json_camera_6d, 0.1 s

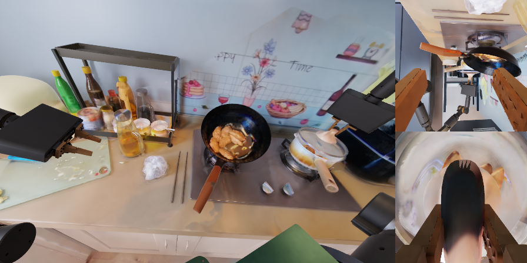R 559 -6 547, -4 65 76, 57 63 -52, 20. L -302 41 383, 82 39 42, -8 -65 75, 42. Base. Head -24 42. Camera 513, 12 -75 -65
{"right": {"position": [0.559, -0.006, 0.547], "rotation": [0.818, -0.413, 0.400, 0.573, 0.634, -0.519], "gripper": 0.020}, "left": {"position": [-0.302, 0.041, 0.383], "rotation": [-0.572, 0.648, 0.503, -0.076, -0.653, 0.754], "gripper": 0.042}, "base": [0.000, 0.000, 0.000], "head": [-0.420, 0.733]}

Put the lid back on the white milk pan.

{"right": {"position": [0.558, 0.005, 0.554], "rotation": [0.821, -0.408, 0.399, 0.570, 0.636, -0.521], "gripper": 0.014}, "left": {"position": [-0.302, 0.041, 0.383], "rotation": [-0.572, 0.647, 0.504, -0.075, -0.653, 0.754], "gripper": 0.042}, "base": [0.000, 0.000, 0.002], "head": [-0.419, 0.734]}
